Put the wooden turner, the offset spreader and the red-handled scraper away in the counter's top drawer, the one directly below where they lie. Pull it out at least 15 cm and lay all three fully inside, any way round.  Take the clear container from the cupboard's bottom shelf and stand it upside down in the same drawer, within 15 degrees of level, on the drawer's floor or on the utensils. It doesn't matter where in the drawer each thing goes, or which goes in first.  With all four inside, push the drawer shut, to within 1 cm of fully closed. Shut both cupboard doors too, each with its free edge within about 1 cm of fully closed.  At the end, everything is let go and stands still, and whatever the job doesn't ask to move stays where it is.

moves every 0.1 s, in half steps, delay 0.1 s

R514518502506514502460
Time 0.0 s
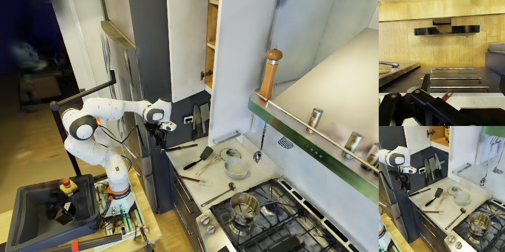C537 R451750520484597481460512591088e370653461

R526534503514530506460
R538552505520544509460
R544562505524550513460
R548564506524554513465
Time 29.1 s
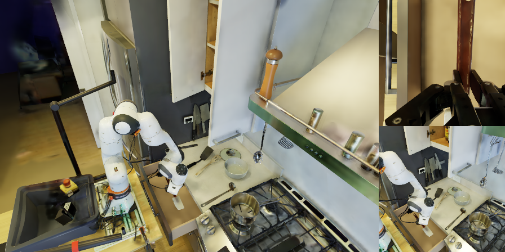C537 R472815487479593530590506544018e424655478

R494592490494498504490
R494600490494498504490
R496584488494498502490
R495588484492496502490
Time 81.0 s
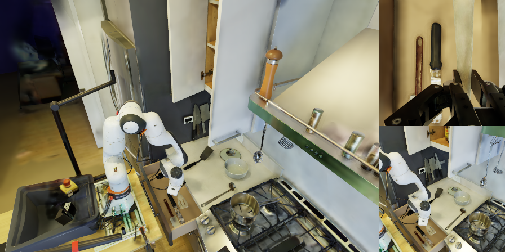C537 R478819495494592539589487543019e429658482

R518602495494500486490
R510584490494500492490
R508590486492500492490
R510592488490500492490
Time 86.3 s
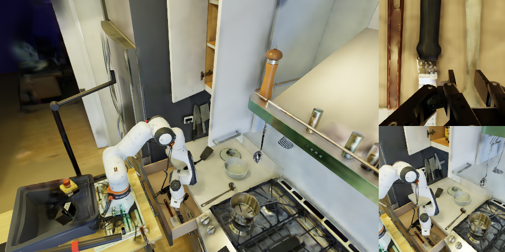C537 R485858495505595530586481547031e459689497

R460318501527504525500
R452320502525504531500
R448324502521506537500
R458326507519506535500
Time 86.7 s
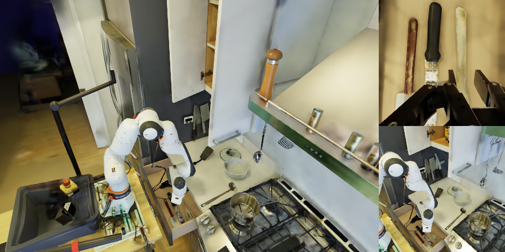C537 R482834493493591540587486547031e446669485

R470326513519506531500
R499334530522506515540
R525340543522506501540
R548354558524504485540
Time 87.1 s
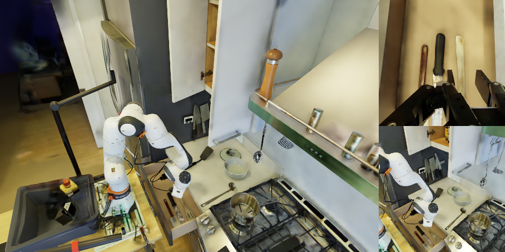C537 R480811494483586548588491547039e427656476

R562362566525504477540
R570370570525502471536
R576372574525504469528
R581374583527502467519
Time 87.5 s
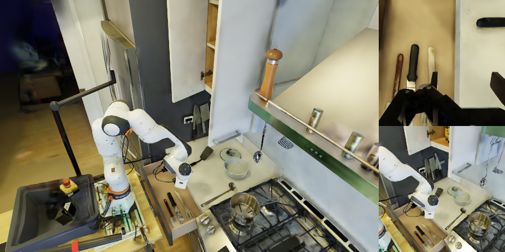C537 R489791501494583556585475546075e412651471

R587372587529502465510
R591372589529500463500
R593374587529500463500
R593374585529500463500
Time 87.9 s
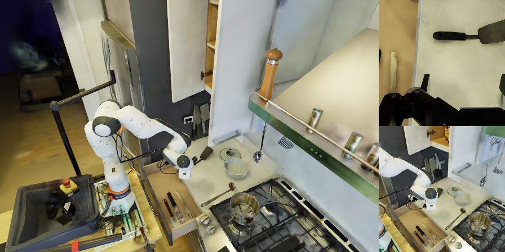C537 R501773510509575565578454542089e402649469

R595374583527502463500
R596374579527504461500
R598374577525506461500
R598374575523508461500
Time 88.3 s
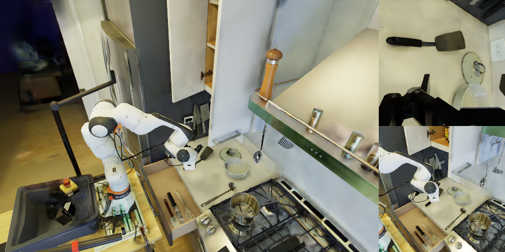C537 R513755520523564573567435535089e398649468

R598372573523510461500
R598370571521512459500
R598370569521512459500
R596370567521516459500
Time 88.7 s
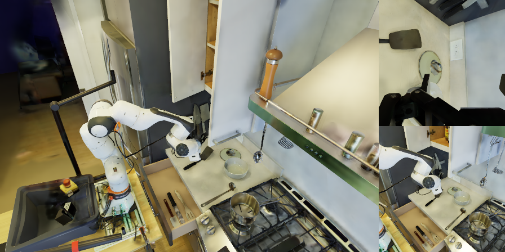C537 R525736528539550578553419526089e397649467

R596370565519518459500
R596368561519520459500
R596368559517522459500
R596368555517526459500
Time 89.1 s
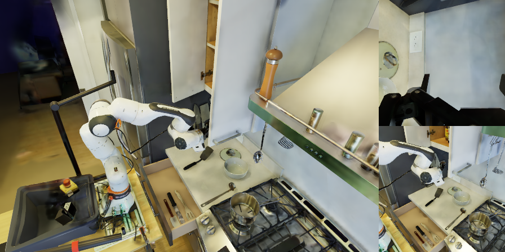C537 R537715534555532577534407514089e396649468

R598372553517528459500
R600376553517530461500
R602380553517530461500
R604382555515530460500
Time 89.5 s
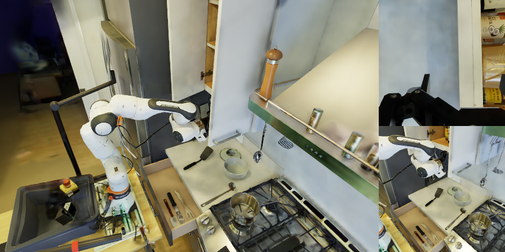C537 R547694539570511570513401503089e398649470

R606382555515530460500
R587422545511522474500
R567462532506514488500
R549494524504508498500
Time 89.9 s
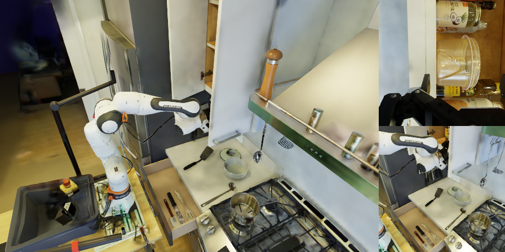C537 R556677543579493561493400497089e402649473

R539504517504504500500
R531506517
R527506519
R523506519
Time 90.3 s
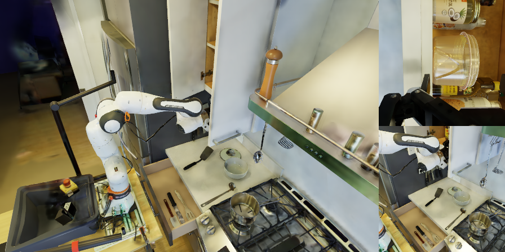C537 R559676544580492560492400496089e405650474

R518506515
R510502508
R504498504
R498496500
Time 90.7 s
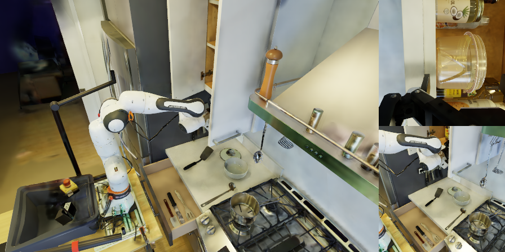C537 R562677546580491559493400495089e408650476

R494496498
R492498498
R492498498
R492498498
R494490496496498508460
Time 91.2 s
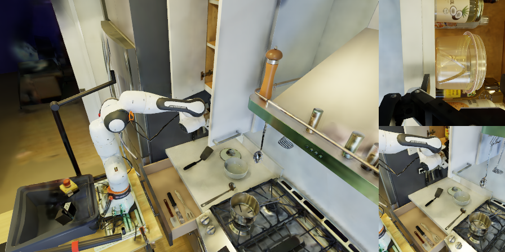C537 R563677546580491559493400495089e408650476

R496482494490496514460
R496474492483492519460
R500466492481490523469
R502466490483492525479
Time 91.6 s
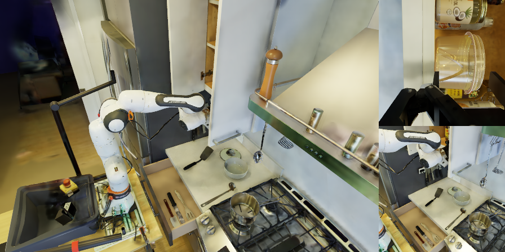C537 R562675546579499561498400501062e408650476

R506470490483492525488
R506474490483494527500
R508478490483494527500
R508478492483494527500
